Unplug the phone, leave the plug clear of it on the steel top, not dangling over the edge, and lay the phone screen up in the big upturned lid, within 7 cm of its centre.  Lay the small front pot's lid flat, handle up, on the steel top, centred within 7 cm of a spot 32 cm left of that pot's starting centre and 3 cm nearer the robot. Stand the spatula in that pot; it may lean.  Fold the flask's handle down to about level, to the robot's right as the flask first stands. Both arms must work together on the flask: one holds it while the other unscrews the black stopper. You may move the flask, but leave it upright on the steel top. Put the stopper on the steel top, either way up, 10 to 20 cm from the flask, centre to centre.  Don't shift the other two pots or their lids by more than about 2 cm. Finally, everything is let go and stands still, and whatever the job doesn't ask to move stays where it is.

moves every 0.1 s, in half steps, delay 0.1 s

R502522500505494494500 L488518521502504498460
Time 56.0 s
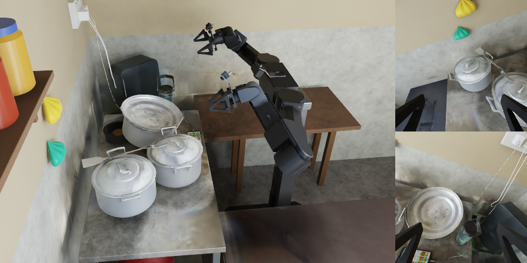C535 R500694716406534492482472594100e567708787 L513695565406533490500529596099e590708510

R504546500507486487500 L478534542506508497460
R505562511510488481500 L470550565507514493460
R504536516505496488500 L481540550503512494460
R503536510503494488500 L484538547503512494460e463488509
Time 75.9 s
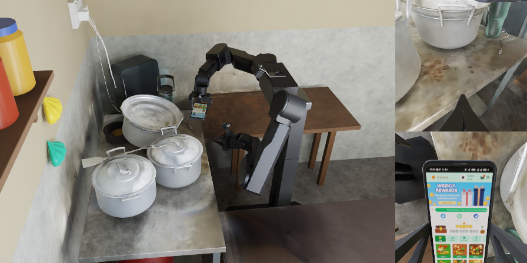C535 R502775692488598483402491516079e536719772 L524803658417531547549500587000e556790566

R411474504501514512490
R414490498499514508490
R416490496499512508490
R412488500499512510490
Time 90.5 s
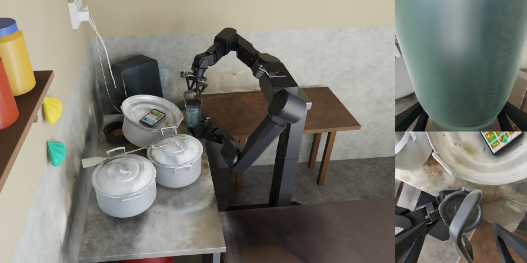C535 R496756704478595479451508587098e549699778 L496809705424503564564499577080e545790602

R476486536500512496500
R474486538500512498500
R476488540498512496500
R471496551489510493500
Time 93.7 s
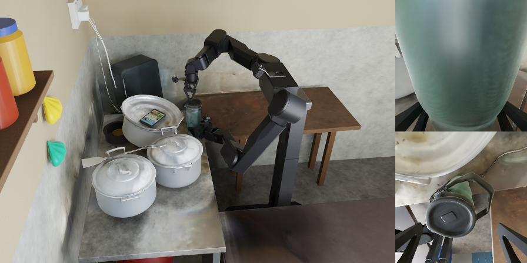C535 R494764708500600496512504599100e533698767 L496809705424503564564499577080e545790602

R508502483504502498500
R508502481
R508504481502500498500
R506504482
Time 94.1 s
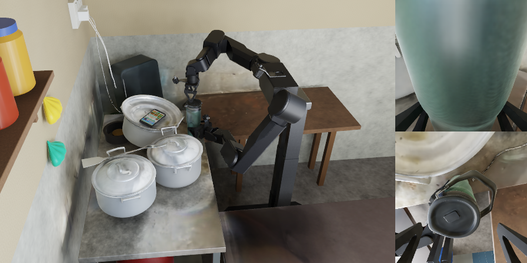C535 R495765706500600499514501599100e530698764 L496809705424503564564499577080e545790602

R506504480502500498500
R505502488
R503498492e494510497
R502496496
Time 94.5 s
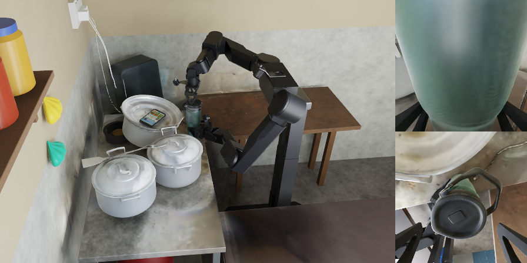C535 R496766703501600501514499599100e528699762 L496809705424503564564499577080e545790602

R502498496
R504496498
R502496498
R498496500
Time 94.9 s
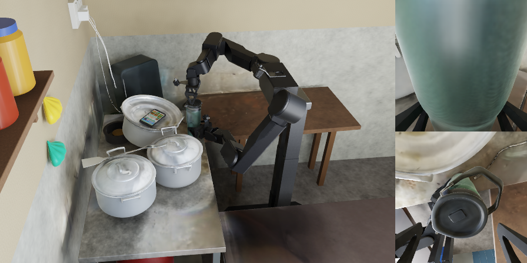C535 R496766703501600500514499599100e528700763 L496809705424503564564499577080e545790602

R498496500
R498496500
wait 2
R502508500
R504516500
R506520501
R508520503
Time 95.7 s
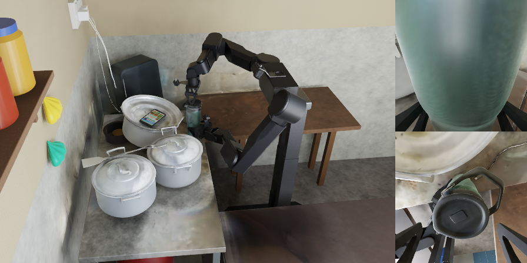C535 R496767703501600500514500599100e528701763 L496809705424503564564499577080e545790602

R504516502
R504518500
R504520502
R504516502
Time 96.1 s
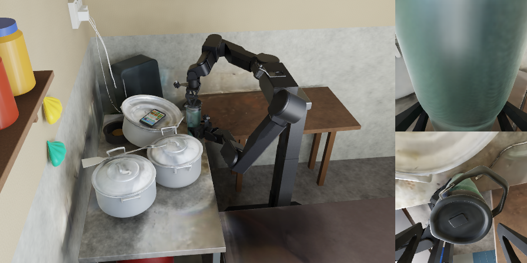C535 R497770703501600500514500599100e527703763 L496809705424503564564499577080e545790602

R502508502
R500504502
R500504502
R500504502
R500504502
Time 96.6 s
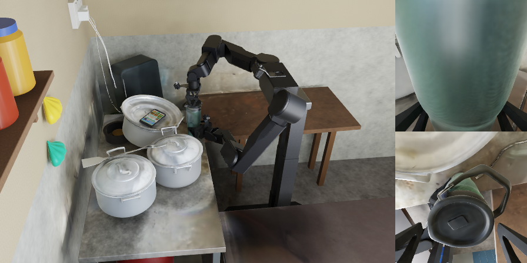C535 R497771703502600500514500599100e527704763 L496809705424503564564499577080e545790602

hold
hold
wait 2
R500500502500500502461
R500500502500500502461
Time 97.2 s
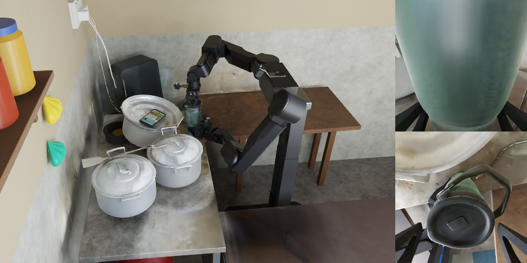C535 R497771703501600500514500599087e527704763 L496809705424503564564499577080e545790602

R502500502500500500474
R504500500500500500482
R502500500500500500482
R502500500500500500482
R502500500500496500490
R502500500500492500490
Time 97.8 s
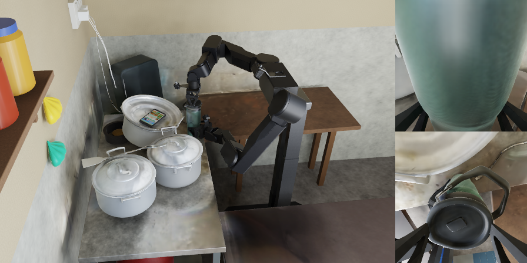C535 R497771703500600500513500599079e527704763 L496809704423503564564499577080e545790602

R500500500500482500490
R502500498500476500490
R504500498502466498490
R504500498502458498490
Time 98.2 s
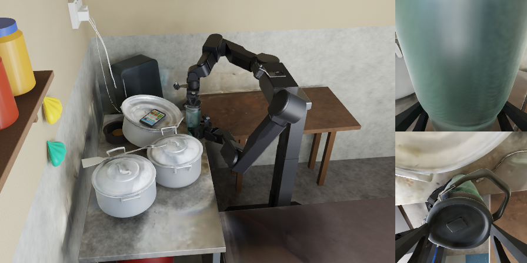C535 R496771703500600499498501600079e529702764 L496809704423503564564500577080e545790602

R504500500502442498490
R504500500502428500490
R502500502502414500490
R498500504502404498490
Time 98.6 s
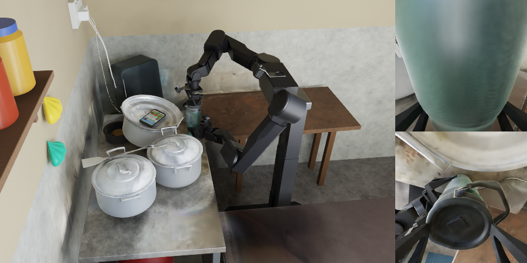C535 R497771702499600499446500584079e533698766 L496809704423503564564500577080e545790602

R495502506502406498490e508480501
R493502505502412498490e501482494
R493502507504428498490
R489502505502444500490
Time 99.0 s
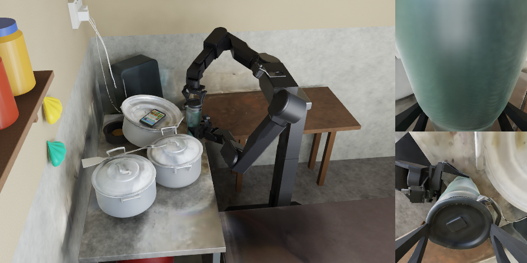C535 R498770702500600499406500533079e535695768 L496809705424503565565499576080e545790602

R488484503502472500490
R488466503
R488460521502508500490 L496502498
R484466537502516502490 L496502496
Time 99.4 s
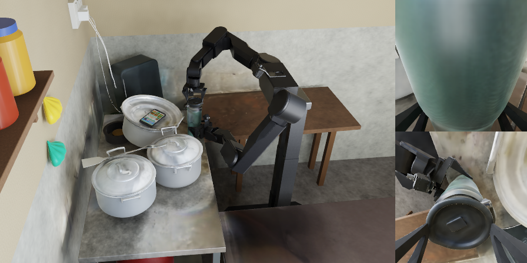C535 R499767703501600500402501520079e537694769 L497809705424503565565499576080e545790602

R484482561500526504490 L496500498
R482490579500532504490e551496535
R483496573502530502490e544498528
R479496572502530502490
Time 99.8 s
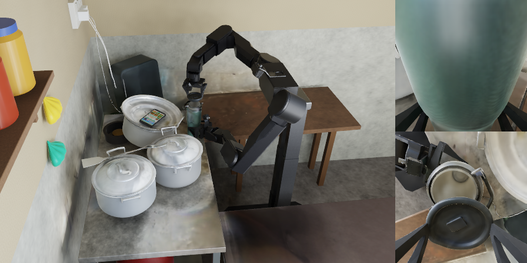C535 R499766715501600500407501536079e544694774 L496809705424503564564499576080e545790602

R481496573500530502490
R481494571500530502490
R481494573502532502490
R483498577502532502490
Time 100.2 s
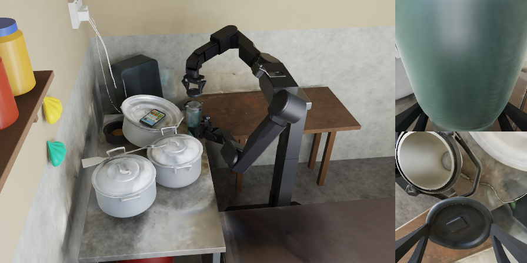C535 R498766727501600501414501551079e552696779 L496809705424503564564499577080e545790602

R483498571500530502490
R485508573500534502490
R483514573502536502490
R487512553500526500490
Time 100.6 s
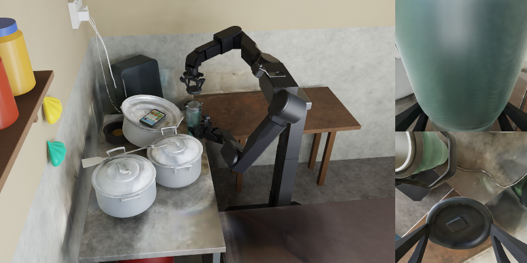C535 R497768738501600500426501567079e558698782 L496809705424503564564499577080e545790602

R487530547502526500490
R488548543502532502490
R496546542502526498490e503522506
R501554532502524496490e498524504
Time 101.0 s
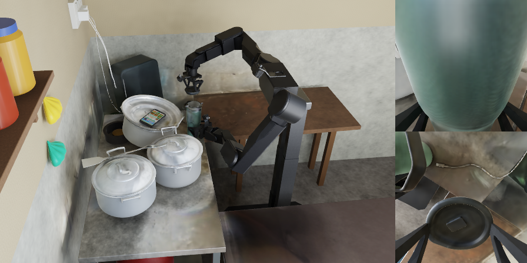C535 R496775745501600500438501578079e560701783 L496809705424503564564499577080e545790602

R488558519500528502490
R493564515502524500490
R495570514502524498490
R493576509502524496490
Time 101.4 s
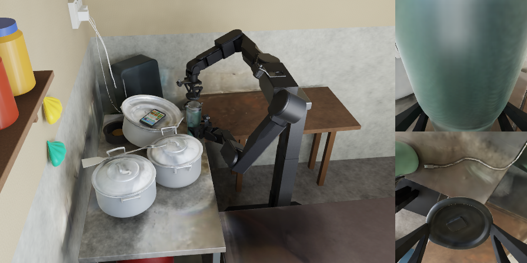C535 R496786748498600499454500589079e558705783 L496809705424503564564499577080e545790602

R493578505502522496490
R492576499502520496490e461534486
R496576496502520496490e461538486
R491560493502516500490
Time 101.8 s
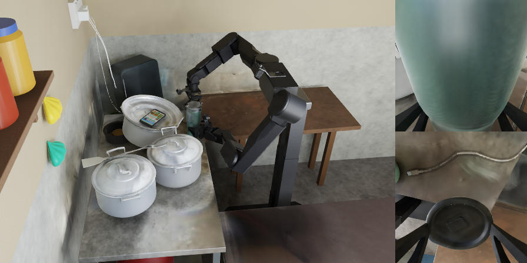C535 R497803748501600500468500595079e552709781 L496809705424503564564499577080e545790602

R488546483502512500490
R488548481502510500490
R496546482502506496490
R493536485500506498490
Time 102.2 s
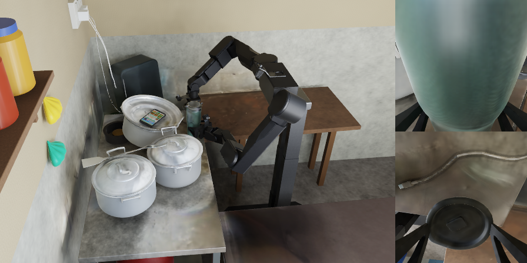C535 R497811744501600500474500597079e547714779 L496809705424503564564499577080e545790602

R489530489502506500490
R493530491
R491524489500504500490e483520490
R491520493e487518493
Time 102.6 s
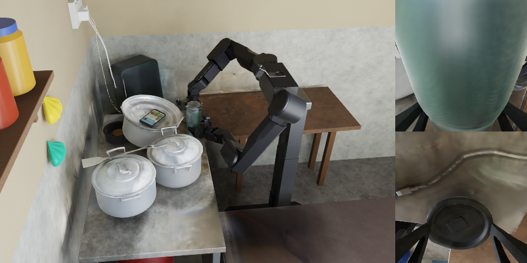C535 R497816741501600500477500597079e544716777 L496809705424503564564499577080e545790602

R490516495
R484512496
R484516496
R486518499
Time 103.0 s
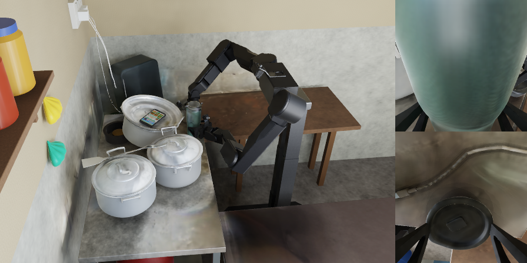C535 R497818741501600500478500598079e543718777 L496809705423503564564499577080e545790602

R488514501
R488508501
R488504501
R488504501
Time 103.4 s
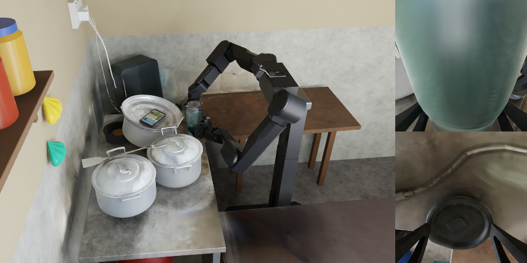C535 R497819741501600500478500598079e542719776 L496809705423503564564499577080e545790602

R488504501
R488504501
R492502499
R496502500
hold
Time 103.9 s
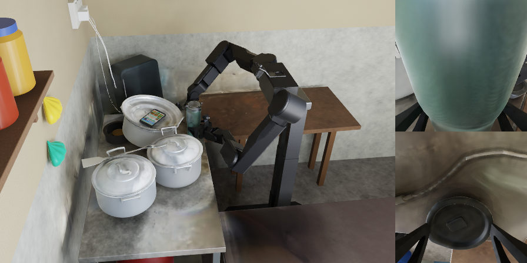C535 R496820741500600500478500598079e541719776 L496809705423503564564499577080e545790602

hold
hold
hold
R500500500500500500522 L502500498500500500520
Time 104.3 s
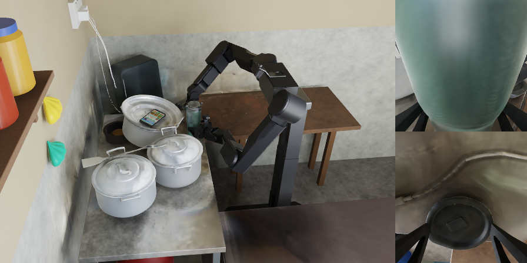C535 R496820741500600500478500598079e541719776 L496809705423503564564499577080e545790602

R500500500500500500522 L502500498500500500520
R503480506500500500519 L524496480500500500517
R505462513 L548490462
R503460512 L554492465
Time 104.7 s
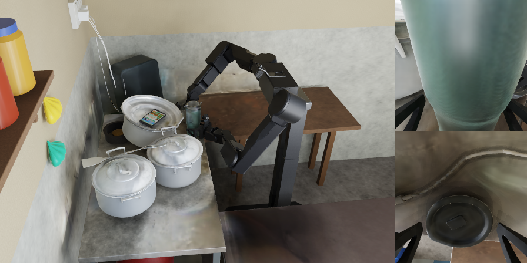C535 R497819741503600501478500598100e543718776 L497807701422502562562501578099e546791600

R508446525 L559498467
R519438534 L563494468
R518434540 L564490466
R520432538499500508500 L558484463499504492500
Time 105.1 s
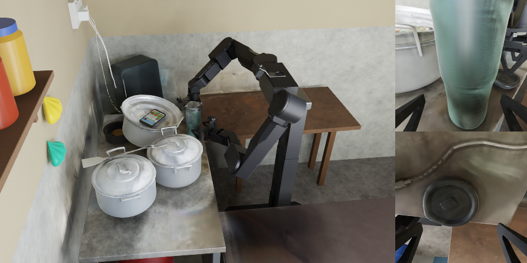C535 R499809748502600500479500598100e550714781 L505806694422503563563501578099e548792592

R523430530497498512500 L554472465497504490500
R523426528495498516500 L552456463499504494500
R525420529494498524500 L546430456493504489500
R528416519493496529500 L541404448490504483500
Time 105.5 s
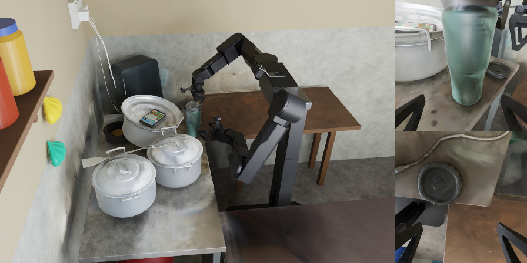C535 R503798754494600499478500598100e567710786 L513803686422516561562501578099e547789585

R533408513491496535500 L533372445493506485500
R533406507490494537500 L537374447494506483500
R533404507490494539500 L527390444490508483500
R533406507490496541500 L515398443490508483500
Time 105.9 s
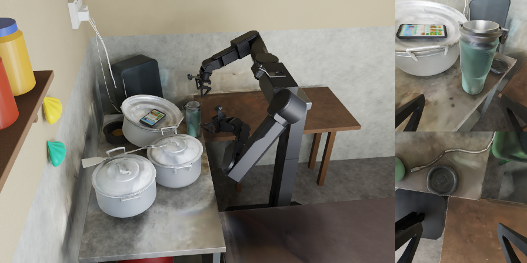C535 R508781758471595491475501597100e588708790 L517782675427533559563500578099e536778579

R524440504496498526500 L494412439489504487500
R512472497499498510500 L485424444491506489500
R499490486 L481442448491504489500
R499492488 L471444445493502491500
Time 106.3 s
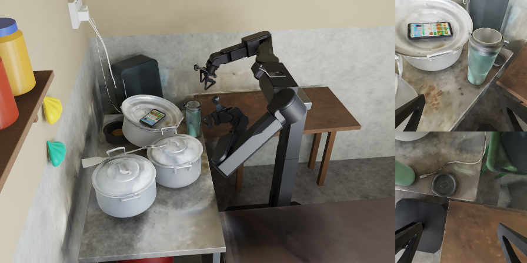C535 R511775760462592490476501597100e601708789 L514770665432547557565501576099e527763571

R499492488 L467452449491504489500
R499492488 L456446440491500491500
R499494492 L470462459
R500496496 L471462463496500498500
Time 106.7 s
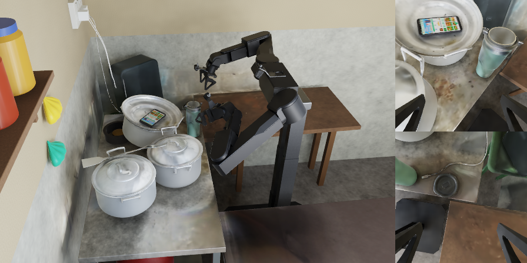C535 R511774758461591489474501597100e601708789 L507762656437556554566501575099e526751560

L474472459491506489500
L444454436491498493500
L452464451494494497500
L456474456492496495500
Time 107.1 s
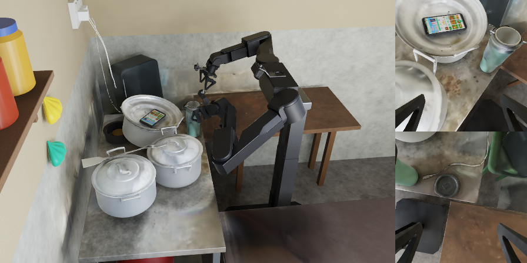C535 R511774758461591489474501597100e601708789 L501757649444563553569500573099e528743551

L462478452487502489500
L438464432487496491500
L434470429485496489500
L436482430483496486500
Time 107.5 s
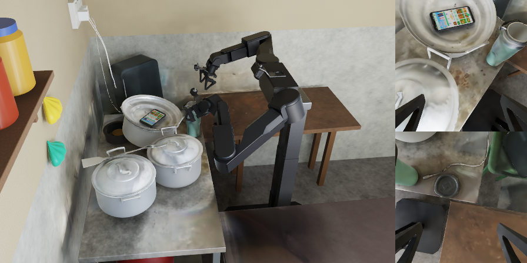C535 R511774758460591489474501596100e601708789 L495753641454574549573500568099e530735545

L449490441485496487500
L450496437483496486500e513442473
L456508434478502480500e510434477
L460506440481496490500
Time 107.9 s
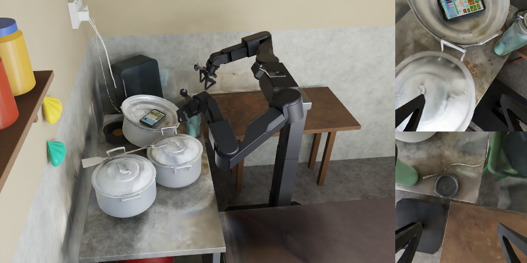C535 R511774758460591489474501596100e601708789 L488752631465585540576500565099e532727541

L461520442483494486500
L475538443476504478500
L471526449481498484500e502446496
L468518455487496489500e502440498
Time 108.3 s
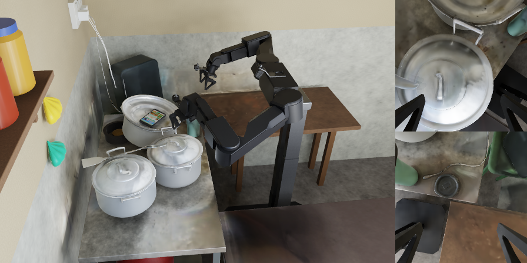C535 R511774758460591489474500596100e601708789 L482757623476592531576499565099e532720540

L478520452483500490500
L478530454485498487500
L485526466489498489500e500470504
L490522481494498495500e500466504
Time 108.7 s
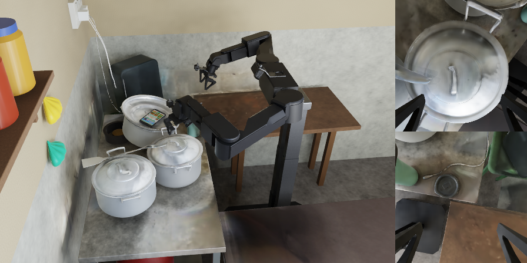C535 R511774758460591489474500596100e601708789 L479761617483596523577498564099e531713541

L491516485494500501500
L497522490
L499524492
L499524492e500484504
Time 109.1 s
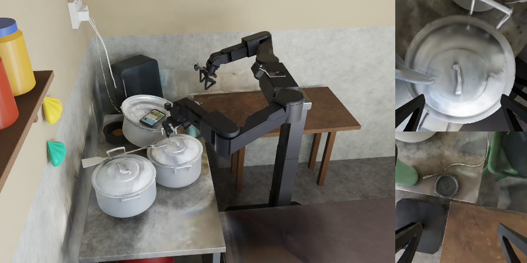C535 R511774758460591489474500596100e601708789 L477762615482596521577500564099e531709542

L501528492e500482504
L501520488
L497506494
L498502496
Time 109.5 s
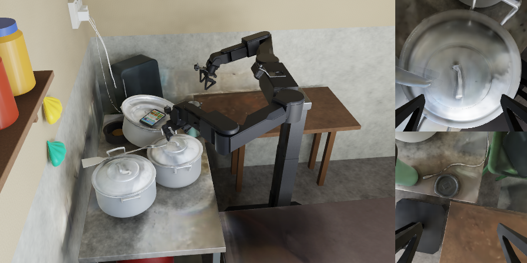C535 R511774758460591489474500596100e601708789 L478766615483596521577500564099e531708542

L500502496
L500500496
L500502496
L500502496
L500502496
hold
L500502496
hold
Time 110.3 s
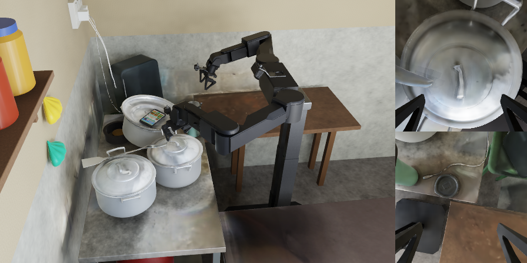C535 R511774758460591489474500596100e601708789 L477766614483596521577500564099e531708542

hold
hold
L500508498498494498460
L498516498498490498460
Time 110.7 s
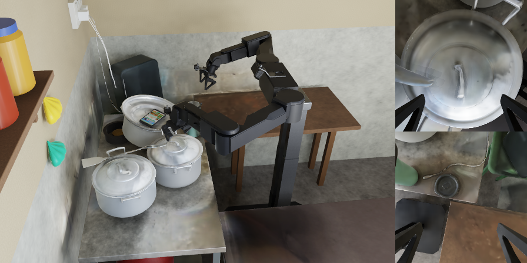C535 R511774758460591489474500596100e601708789 L477766614482596520576500565085e531708542

L500526502500494498460
L499532508500498498470
L503538508500500496486e489506511
L503534510e489504513
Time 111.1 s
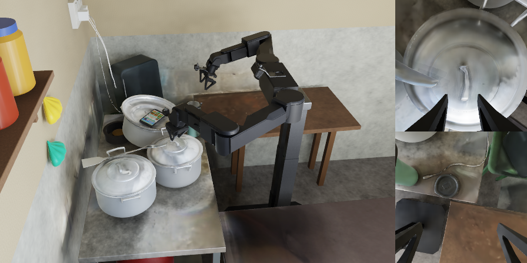C535 R511774758460591489474500596100e601708789 L476770613481596520573501568033e531708542

L501524508
L499518514
L498518516
L500524518
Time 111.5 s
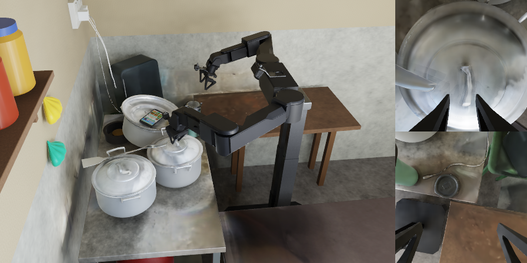C535 R511774758460591489474500596100e601708789 L476772613481596519573501569033e530709542

L502524518
L504520516
L504512516
L503510514
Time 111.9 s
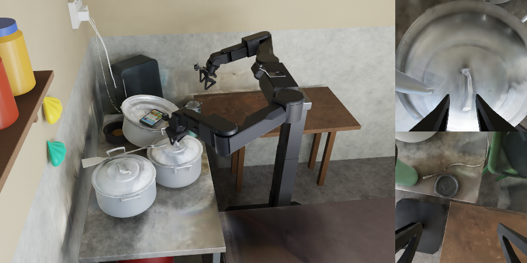C535 R511774758460591489474500596100e601708789 L475774613481596519573500569033e530710543

L503512514
L502510516
L503508512
L503506506
hold
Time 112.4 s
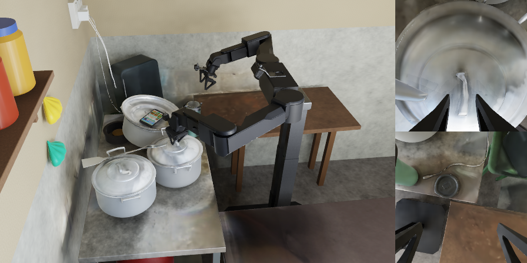C535 R511774758460591489474500596100e601708789 L476775615482596519573500568033e529710544

hold
hold
hold
hold
L500500502500500500466
